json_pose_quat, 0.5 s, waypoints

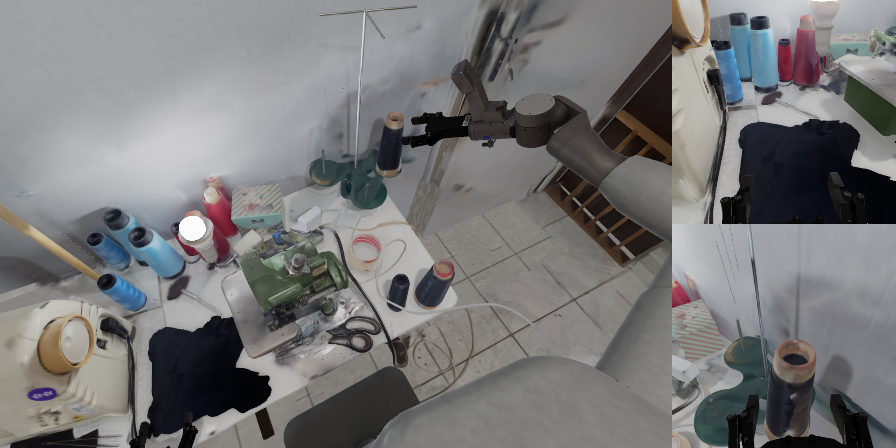R 592 -368 257, 70 55 -45, 62 -78 0, 68. L 265 341 107, 93 -25 -26, -26 -97 0, 70. Camera 123 65 815, 47 -23 -85, -44 -90 0
{"right": {"position": [0.592, -0.368, 0.257], "rotation": [0.172, -0.805, -0.280, -0.493], "gripper": 0.068}, "left": {"position": [0.265, 0.341, 0.107], "rotation": [0.080, 0.786, -0.102, 0.604], "gripper": 0.070}}

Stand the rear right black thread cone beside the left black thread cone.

{"right": {"position": [0.624, -0.343, 0.234], "rotation": [0.172, -0.806, -0.282, -0.492], "gripper": 0.070}}
